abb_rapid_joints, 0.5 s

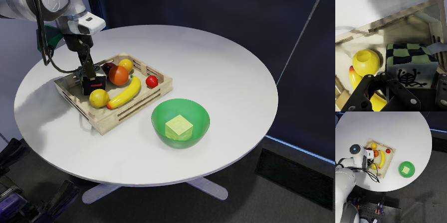R joints 3 34 5 -119 -7 154 45, 578 81 57, 1 -1 -100, 52 85 0, 73. Camera 246 -438 444, 60 38 -70, 54 -84 1
MoveAbsJ [3.1,33.6,4.7,-119.5,-6.7,153.7,45.4], vmax, fine, tool0;
g_MoveTo 72.8;

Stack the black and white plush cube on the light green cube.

MoveAbsJ [2.0,27.5,5.8,-122.4,-5.2,150.5,44.0], vmax, fine, tool0;
g_MoveTo 33.2;
